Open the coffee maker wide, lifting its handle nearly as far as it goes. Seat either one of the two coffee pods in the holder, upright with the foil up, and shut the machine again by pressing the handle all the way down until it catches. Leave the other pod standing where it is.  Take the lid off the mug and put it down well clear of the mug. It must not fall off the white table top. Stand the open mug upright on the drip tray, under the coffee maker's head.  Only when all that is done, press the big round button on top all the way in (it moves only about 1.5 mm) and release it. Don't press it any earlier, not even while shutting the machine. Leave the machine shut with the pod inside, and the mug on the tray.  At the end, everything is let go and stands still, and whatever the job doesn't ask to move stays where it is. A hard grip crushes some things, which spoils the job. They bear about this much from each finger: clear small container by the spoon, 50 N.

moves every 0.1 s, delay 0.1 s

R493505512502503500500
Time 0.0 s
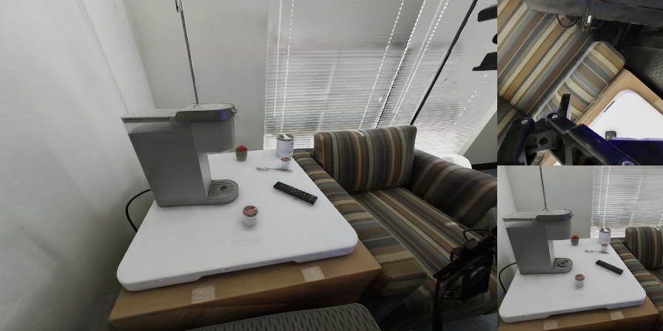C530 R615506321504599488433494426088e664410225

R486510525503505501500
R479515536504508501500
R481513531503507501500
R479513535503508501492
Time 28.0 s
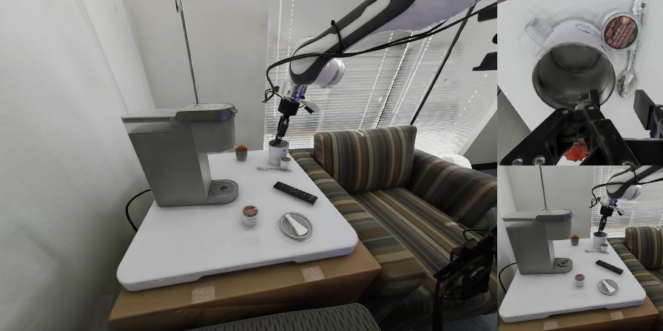C530 R533568410478598502483498401040e616465319

R502517501
R501516503
R500515505503499500500
R499514506503499500500
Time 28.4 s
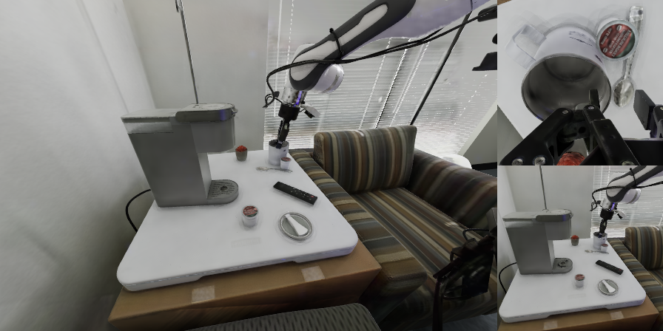C530 R534572408479598500484497401040e616467319

R499514507504499500500
R498514508504499500500
R498513508504499500500
R497510508504499500500
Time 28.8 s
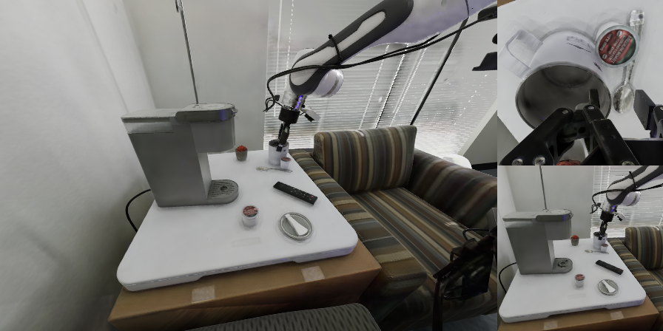C530 R534575408479598500484496401040e615468319

R497507509504499500500
R497505509504500500500
R497504509504500500500
R497504509504500500500
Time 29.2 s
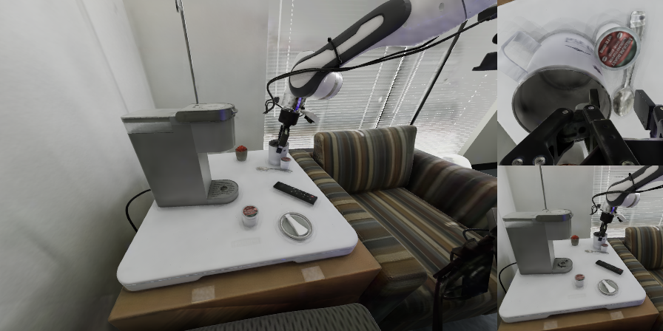C530 R534576408479598500485496401040e615469319

R497504509504500500500
R498504507503500500500
R498503505
R499502503
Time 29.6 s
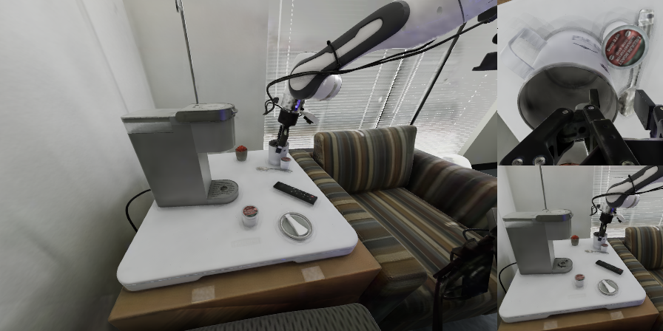C530 R534577409480598502485499401040e615470320

hold
hold
hold
hold
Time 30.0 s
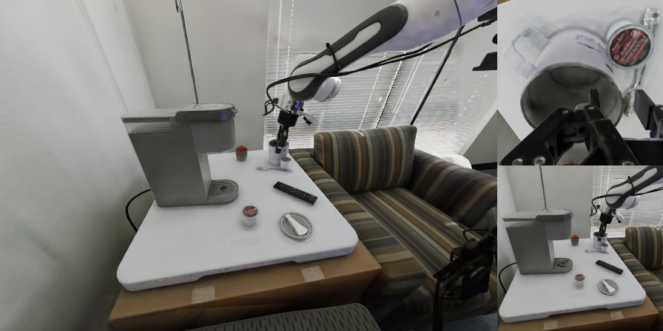C530 R534578410479598503485500401040e615471320

hold
hold
hold
hold
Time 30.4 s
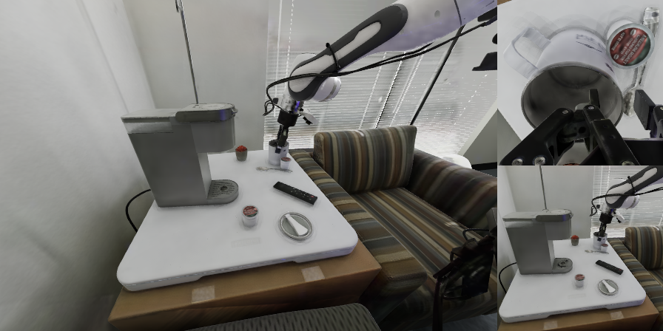C530 R534578410479598503485500401040e615471320

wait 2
R500499499500500500461
R500499499500500500461
R501499499500500500463
R501499499500500500472
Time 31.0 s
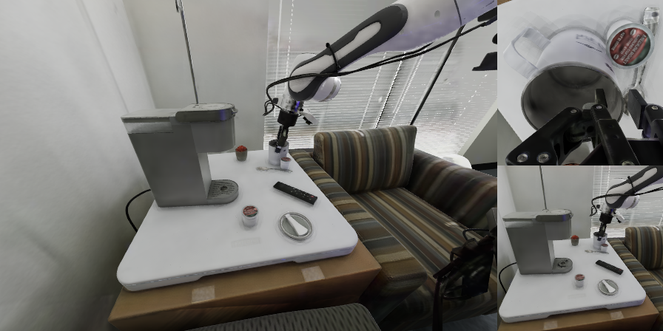C530 R534578410479598503485500401024e615471320

R500499499500500500481
R500499499500500500490
R500499498500500500495
R500499498500500500495
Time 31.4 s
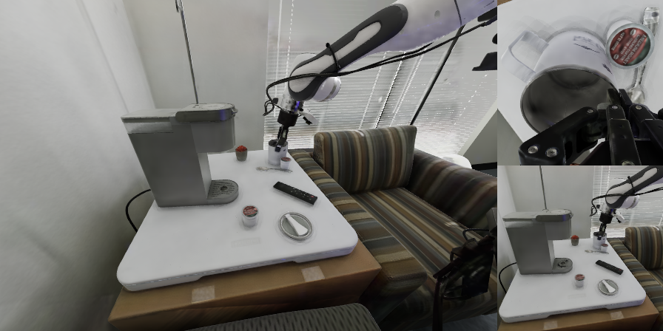C530 R534578410480598503484500401005e615471320

R501499499500500500495
R501499499
R500499498
R500499498
R501499499
R499488503
R497477508
R497459509
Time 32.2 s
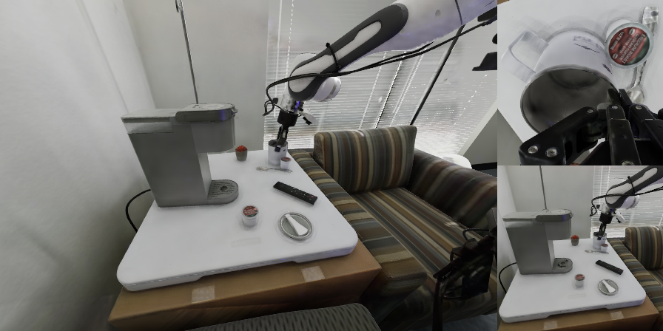C530 R533577410479598503484500401005e615470319

R497443509
R497451506
R498465503
R498482500
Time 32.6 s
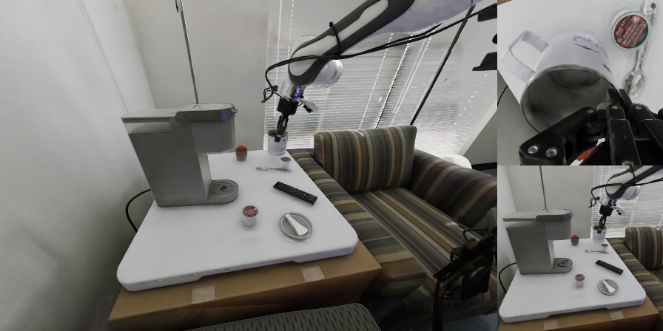C530 R533565413480598505485502401005e615466318

R498494499497500501495
R498499500
R498499501
R497499503
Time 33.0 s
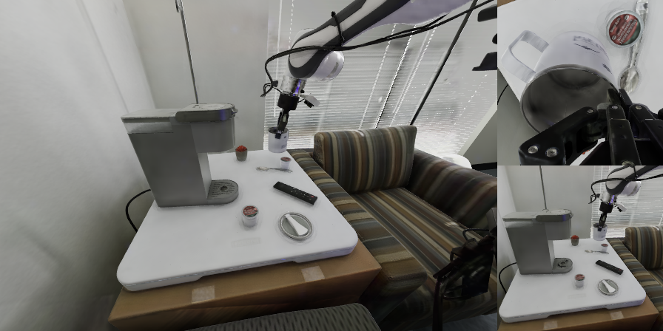C530 R533563412481598503484500401005e615464318

R497500503
R497501503
R497502502
R498502501
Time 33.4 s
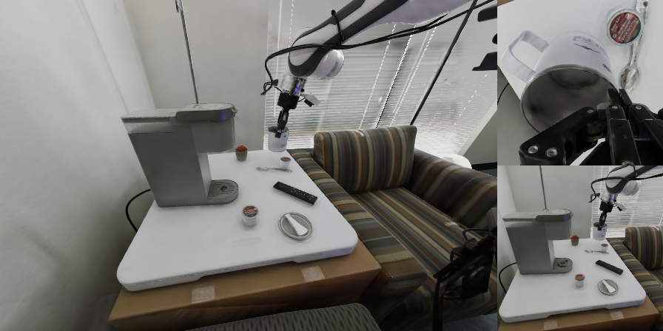C530 R533562413480598503484500401005e615465318

R498501500
hold
hold
hold
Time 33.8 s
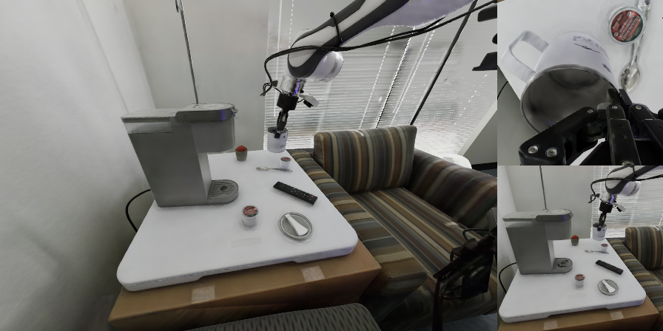C530 R532563413479598503485500401005e614466318

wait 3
R495499486500504500495
R489498473500509500495
R483497461500513500495
R483495452501516499496
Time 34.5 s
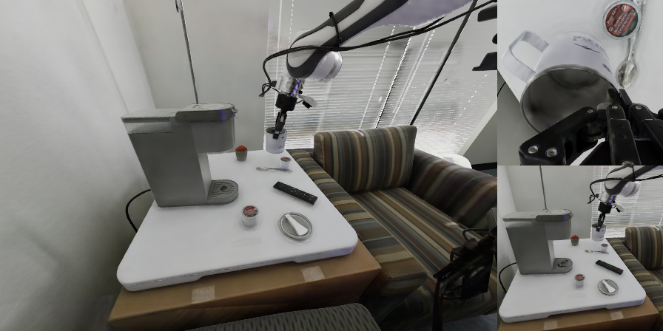C530 R529563410478598503482499402005e614464317

R487493448501517498496
R493492447501518497495
R498493448501518497495
R501494449502519497496
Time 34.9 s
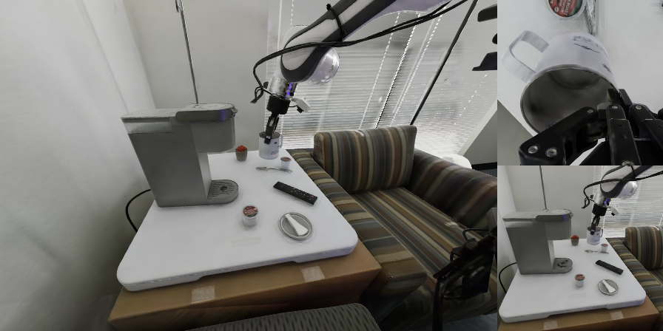C530 R520563397478597505469498405005e611456313

R502494449502519498496
R503495449502519498496
R503495448502519498496
R503495449502519498496
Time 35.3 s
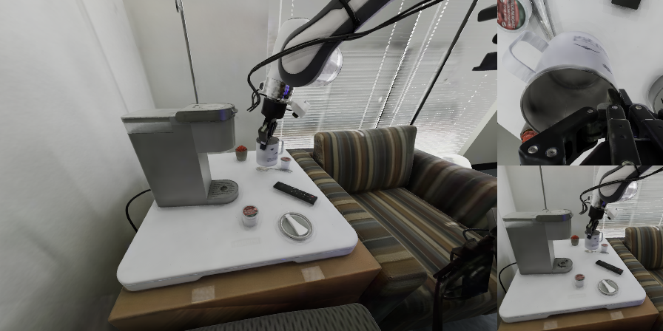C530 R515563384480598507456498410005e608449308

R503495449502519499496
R503495449502519499496
R503495450502519499496
R503495450502519499496
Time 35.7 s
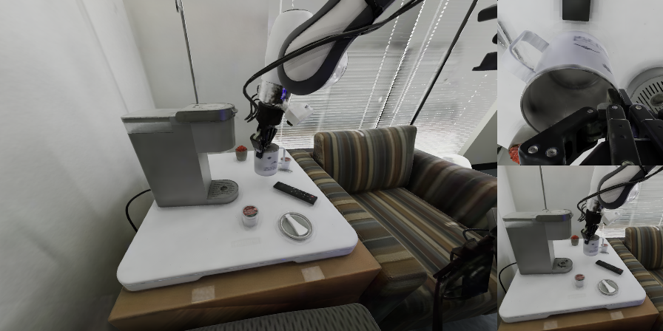C530 R510564368483598510440498420005e603441299

R502495451503518499496
R502494454503517500496
R503501457503517500495
R505506463503517500496
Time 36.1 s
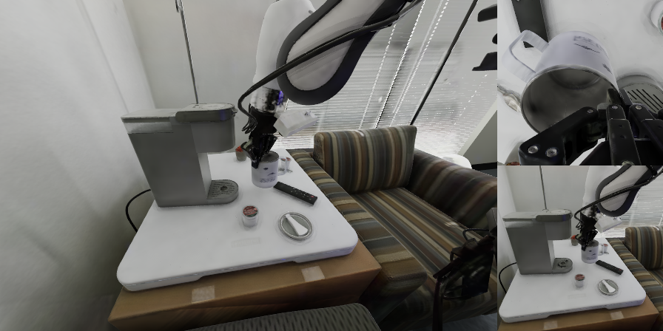C530 R506564353485598513428498430005e598437291

R508506475503513500496
R510511485503508500496
R511514494503505500496
R511516498503503500495
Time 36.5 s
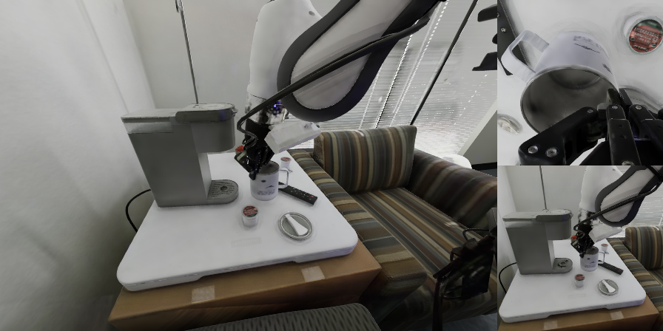C530 R505568344487598514421499438005e595436287

R509514500503502500496
R507514500503502500496
R505513501503502501496
R505512501503502501496
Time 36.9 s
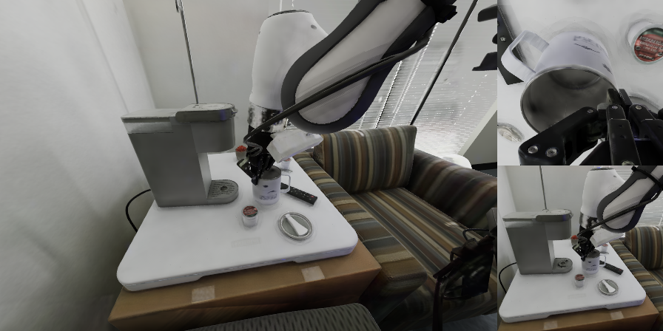C530 R506572344488598514421499439005e594437287

R505509501503502501496
R505508501
R504508501
R504509502
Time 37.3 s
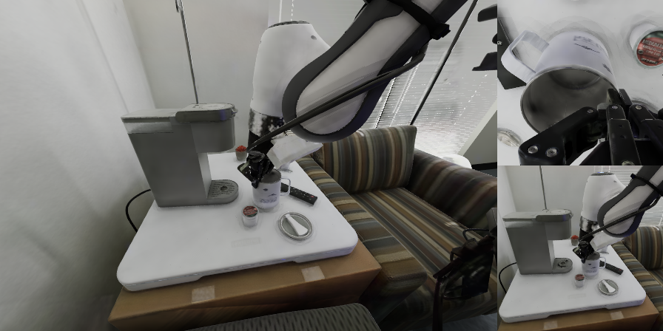C530 R506574344488598515420499439005e593439287

R504510502
R504508502
R503505502
R503503503
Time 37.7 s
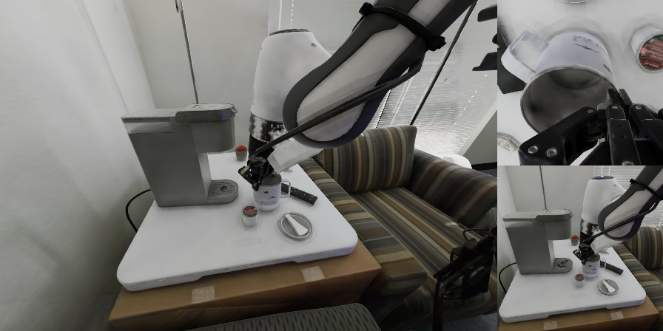C530 R507577343488598515420499439005e592440287

R503501503
R503501503
R503501503
R503501501
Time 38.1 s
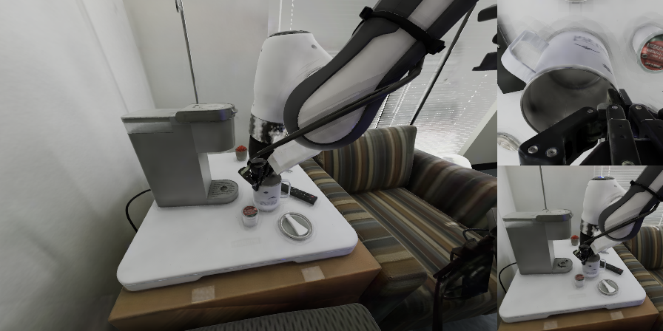C530 R507577344488598516420499440005e592440287

R503501500
R503501498
R502500498
R501499499
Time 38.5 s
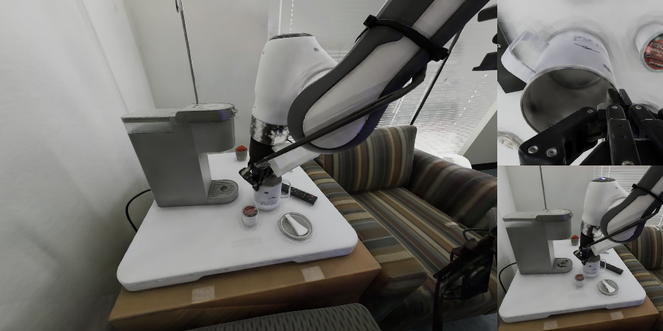C530 R507577344487598517420500440005e591440287

R501498500
R501498500
R501498500
R501498500
R501498500
R501498500
R501498499
R501498499
R501498499500499500536
R501499500500499500536
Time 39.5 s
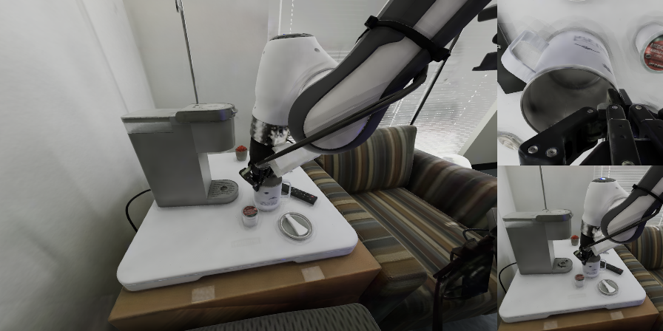C530 R507577344487598517420500440006e592440287

R501499500500499500534
R502502499499499499525
R502504499499499499516
R502504499499499499508
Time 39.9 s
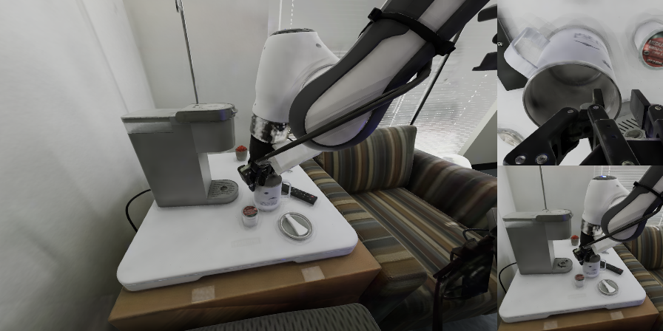C530 R507576344487598518420500440037e592439287

R501504500
R500503500
R499502500
R499502500
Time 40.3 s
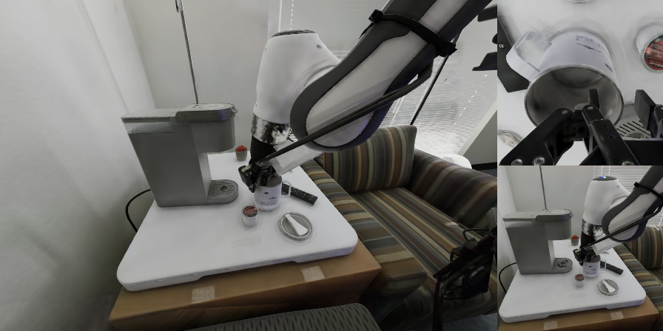C530 R508576344487598517420500440041e592439287

R499502499
R498502499
R498502499
R499479500
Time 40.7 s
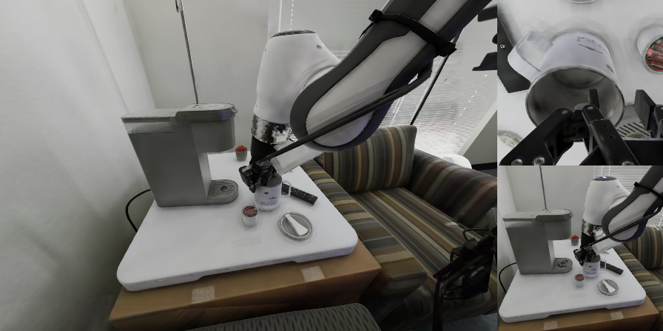C530 R508577344488598517420500440041e592439287

R502457501
R508454503502493503506
R515459503503486506506
R526473500504481508505
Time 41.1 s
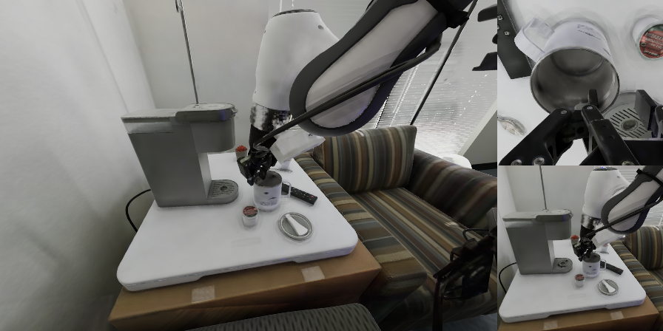C530 R507569345486597517423500436044e596436287

R532485499505478510500
R534491498505477511500
R533491498506476511500
R532489498507476511500
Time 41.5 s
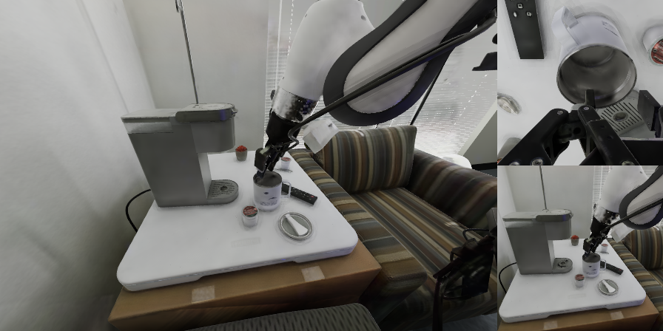C530 R514565347473595516439497421047e605431291

R531487498507476511500
R529488498507477510500
R526489499507479509500
R520492499506483509500
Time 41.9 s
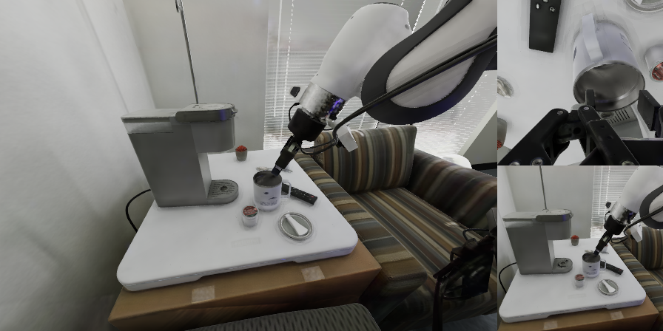C530 R523563348461591513460496408047e618430298

R511495497504488507500
R506497496503491506500
R504498496502491506500
R504498497502491506500
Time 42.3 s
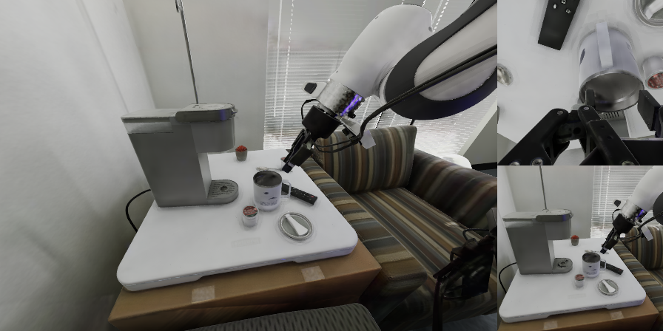C530 R528561348455589511473498404047e629430302

R506498499502491506500
R508499500502491506500
R506500499502493506500
R504501498501496504500
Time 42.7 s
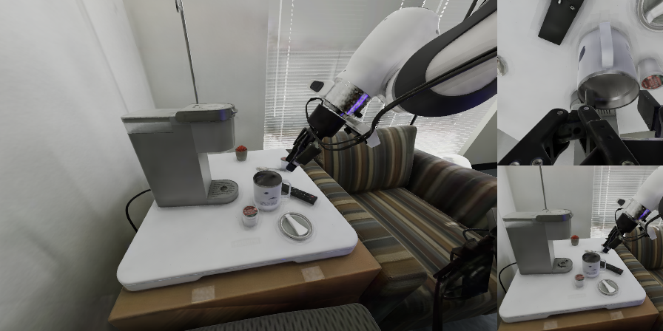C530 R530560348451587509482500402047e635432305

R500501497501498503500
R498500496501499503500
R497499496
R498499497
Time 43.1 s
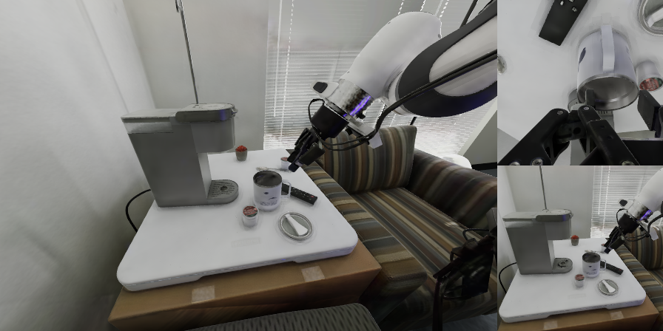C530 R531560348449586508485500401047e638434307

R499501498
hold
hold
R502501502
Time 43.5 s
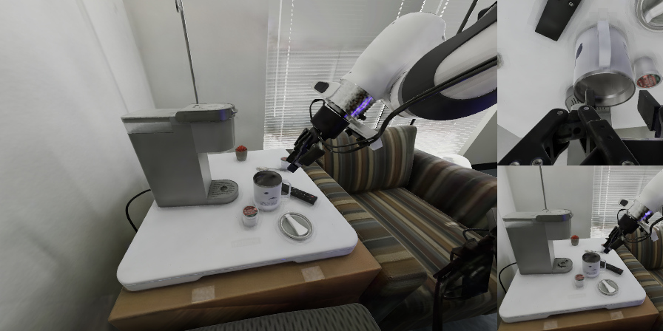C530 R530560347447585508485500401047e639434307

R502501502
R502501502
hold
hold
